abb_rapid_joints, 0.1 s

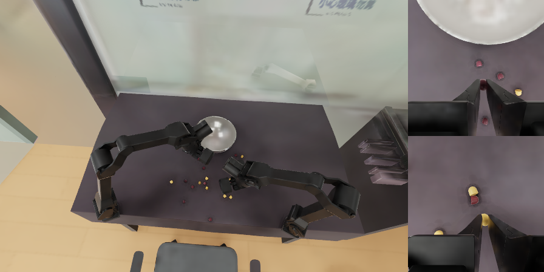R joints -2 85 46 -38 11 40, 161 -155 49, 27 10 -96, 34 -94 0, 7. L joints 11 110 90 -53 -8 -25, 263 43 119, 28 -16 -95, -49 -87 0, 7. Camera -193 -19 936, 56 3 -83, 8 -100 1
T_ROB_R: MoveAbsJ [-2.3,84.9,45.7,-37.9,11.1,40.0], vmax, fine, tool0;
T_ROB_R: g_MoveTo 7.0;
T_ROB_L: MoveAbsJ [10.7,110.0,90.0,-53.3,-8.0,-25.0], vmax, fine, tool0;
T_ROB_L: g_MoveTo 7.0;

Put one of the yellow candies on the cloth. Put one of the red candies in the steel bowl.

T_ROB_R: MoveAbsJ [-19.2,80.7,41.9,-36.1,6.8,23.6], vmax, fine, tool0;
T_ROB_R: g_MoveTo 7.9;
T_ROB_L: MoveAbsJ [13.7,123.5,113.6,-63.6,-8.3,-26.0], vmax, fine, tool0;
T_ROB_L: g_MoveTo 7.1;
